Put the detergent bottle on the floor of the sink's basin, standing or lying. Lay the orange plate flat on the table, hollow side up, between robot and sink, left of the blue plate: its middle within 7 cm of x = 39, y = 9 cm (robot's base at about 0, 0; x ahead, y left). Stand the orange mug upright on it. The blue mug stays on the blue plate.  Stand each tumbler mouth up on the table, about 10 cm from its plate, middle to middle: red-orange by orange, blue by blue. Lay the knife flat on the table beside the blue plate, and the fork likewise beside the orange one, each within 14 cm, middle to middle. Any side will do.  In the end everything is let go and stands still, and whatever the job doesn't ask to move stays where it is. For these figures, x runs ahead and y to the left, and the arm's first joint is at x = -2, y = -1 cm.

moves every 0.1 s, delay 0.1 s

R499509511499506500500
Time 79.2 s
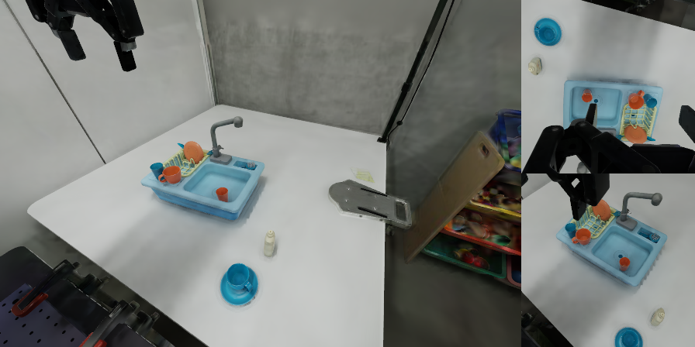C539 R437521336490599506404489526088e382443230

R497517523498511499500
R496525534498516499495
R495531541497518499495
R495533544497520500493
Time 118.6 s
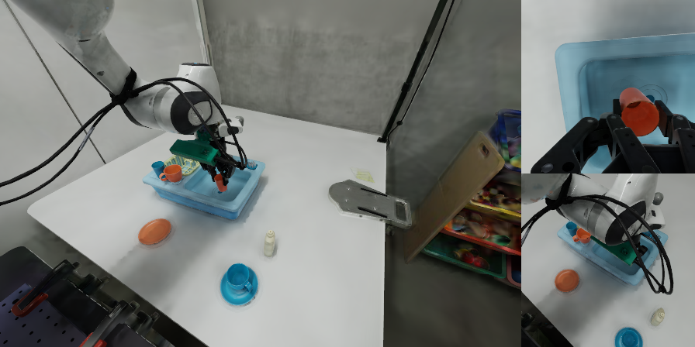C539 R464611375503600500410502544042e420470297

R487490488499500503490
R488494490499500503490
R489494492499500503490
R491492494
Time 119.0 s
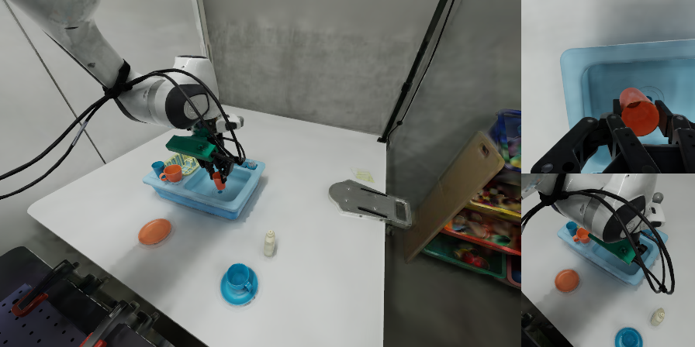C539 R463609374502600499410502544042e419467295

R494491496
R497493497
R500496498
hold
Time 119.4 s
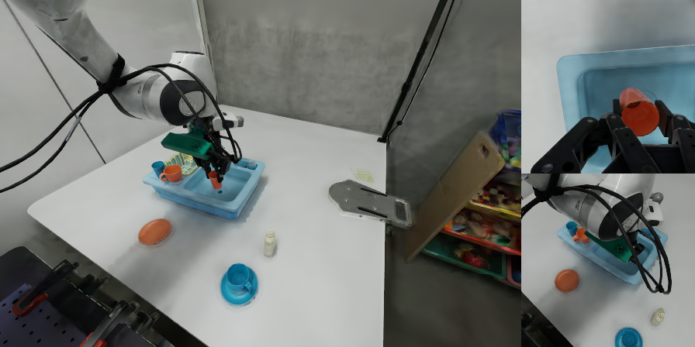C539 R460607373501600499411501545042e418466294

R501502500
R501503501
R500503502
R500502502
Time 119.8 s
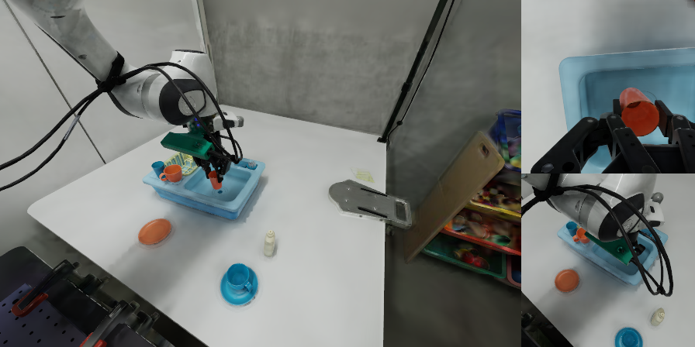C539 R461606372500600499410501544042e418465293

R501502502
R501502502
R501502502
R501502502
R501502502
R492496493500502500490
R483489485500504500490
R474486476500506500490
R467481469501507499490
R463479465501508498490
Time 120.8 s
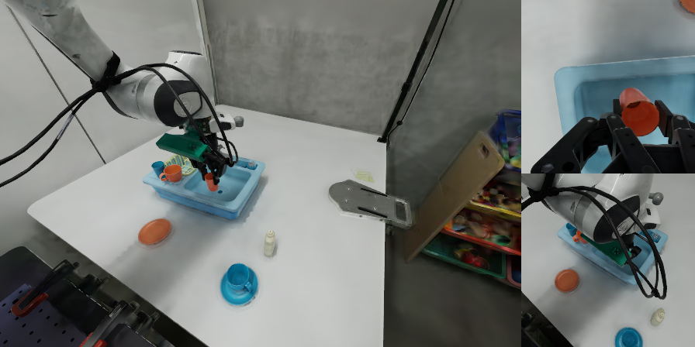C539 R457607369498600498411499546042e417463292

R461478462502509498490
R462490463502510498490
R465502464502510498490
R470517469501510498490
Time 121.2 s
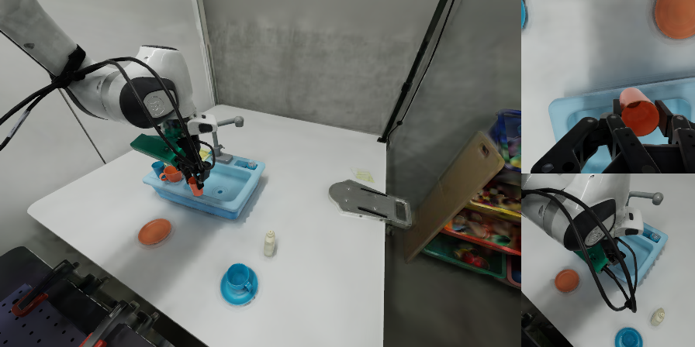C539 R447604360498600498414499552042e411457287

R475528473501510498490
R481535479501509498490
R485539483501509497490
R488544486501509497490
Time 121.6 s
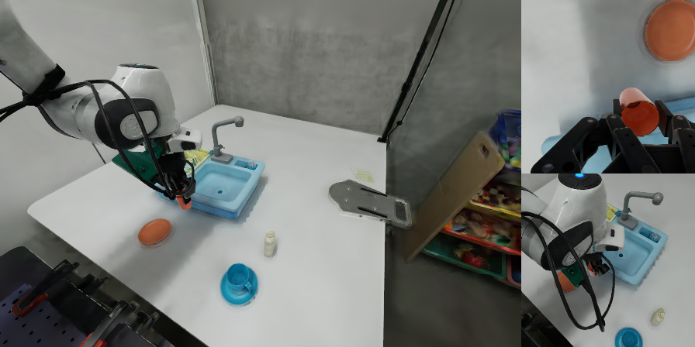C539 R439611353498600498418499558042e410457287

R489545488501509498490
R493534492501507498490
R497530497501506498490
R500526501501505498490
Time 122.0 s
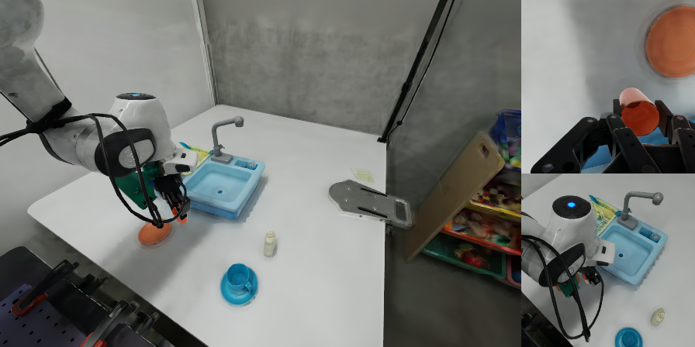C539 R435623349498600498422499563042e412462294

R501524505501504497490
R502521507501504497490
R503519508501503498490
R503516509501503498490
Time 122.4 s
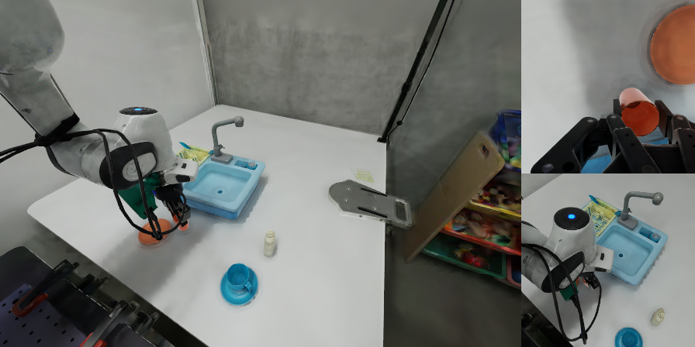C539 R434630348498600498424500565042e413467298

R504512508501502498490
R504510507501502498490
R503508506501502498490
R503507504501502498490
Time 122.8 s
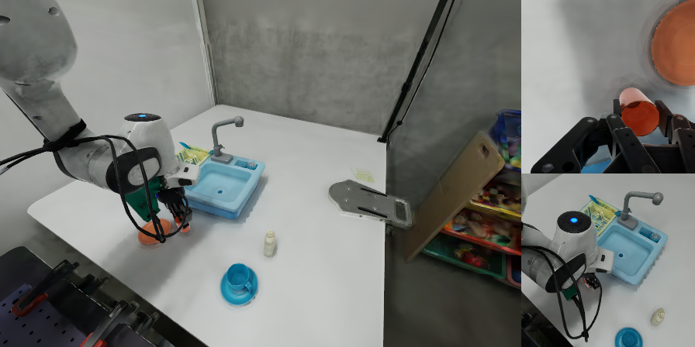C539 R434633349498600498424500565042e414469300

R503507503502502498490
R502506502502502498490
R502505501501502498490
R502503499501502498521
